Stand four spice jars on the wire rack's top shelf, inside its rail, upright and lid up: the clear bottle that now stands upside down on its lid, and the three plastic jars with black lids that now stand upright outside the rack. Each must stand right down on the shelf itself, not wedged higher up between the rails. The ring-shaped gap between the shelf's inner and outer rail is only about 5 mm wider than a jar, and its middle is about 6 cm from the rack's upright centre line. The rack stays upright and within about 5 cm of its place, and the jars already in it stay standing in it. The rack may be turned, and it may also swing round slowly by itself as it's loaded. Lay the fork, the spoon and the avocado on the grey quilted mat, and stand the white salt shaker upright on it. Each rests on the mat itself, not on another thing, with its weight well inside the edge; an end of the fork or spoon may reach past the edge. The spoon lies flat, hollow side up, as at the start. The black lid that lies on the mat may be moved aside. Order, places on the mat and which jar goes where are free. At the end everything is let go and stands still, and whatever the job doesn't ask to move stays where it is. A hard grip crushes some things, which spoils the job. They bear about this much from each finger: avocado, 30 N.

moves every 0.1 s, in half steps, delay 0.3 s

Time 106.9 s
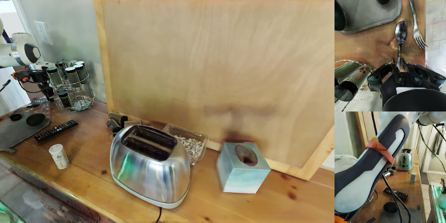C535 R338631460508600495420510559025e362513360

R499508506498500500474
R499506504500500500477
R500502502500500500487
R500500500500500500490
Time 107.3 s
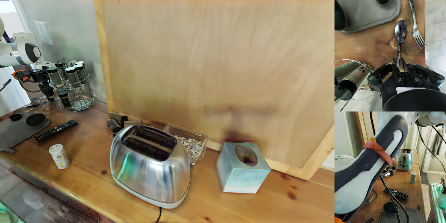C535 R338631461509599494420511559013e362514361

R500500500500500500490
R500500498500500500490
hold
hold
